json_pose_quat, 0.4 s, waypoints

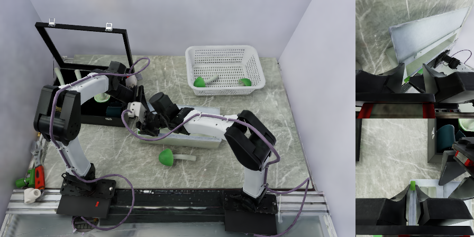R 220 131 100, 2 81 -59, 100 1 6, 12. L 301 130 102, 8 -67 -74, 2 -74 67, 43. Camera -191 -28 939, 50 2 -87, 8 -100 2
{"right": {"position": [0.220, 0.131, 0.100], "rotation": [0.305, -0.616, -0.644, -0.336], "gripper": 0.012}, "left": {"position": [0.301, 0.130, 0.102], "rotation": [0.359, 0.932, 0.022, 0.032], "gripper": 0.043}}

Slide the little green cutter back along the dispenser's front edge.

{"right": {"position": [0.222, 0.132, 0.107], "rotation": [0.307, -0.611, -0.643, -0.344], "gripper": 0.042}, "left": {"position": [0.301, 0.133, 0.118], "rotation": [0.338, 0.940, 0.022, 0.030], "gripper": 0.045}}
